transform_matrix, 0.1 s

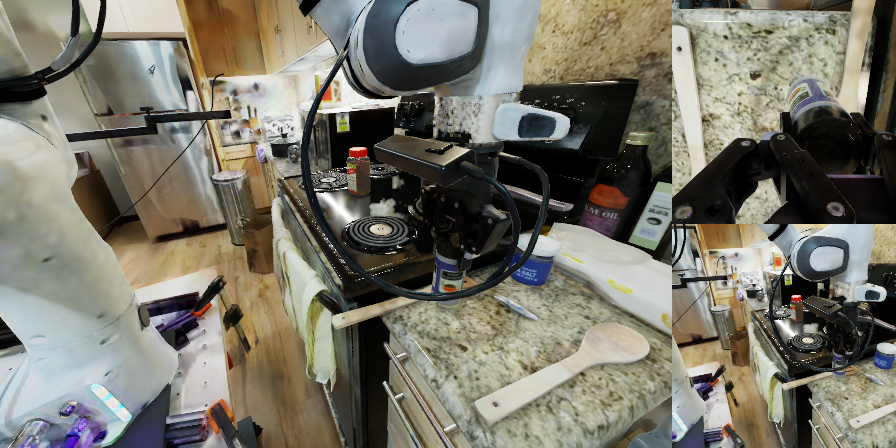R 486 -165 127, 0 -1 -100, 11 99 -1, 46. Camera 197 -389 356, 37 81 -45, 89 -44 -7
matrix: -0.994 0.108 -0.003 0.486 0.108 0.994 -0.006 -0.165 0.003 -0.006 -1.000 0.127; gripper: 0.046

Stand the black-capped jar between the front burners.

matrix: -0.994 0.105 -0.004 0.488 0.105 0.994 -0.008 -0.163 0.003 -0.008 -1.000 0.128; gripper: 0.005
